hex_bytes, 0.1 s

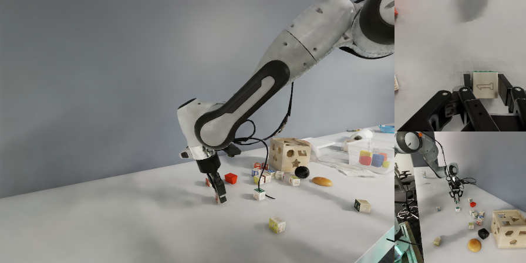R 84 349 616, 33 94 8, 23 1 -97, 37. Camera 372, 0 19 98, 100 -1 0

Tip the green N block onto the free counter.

8108057FA7E77F97F7626
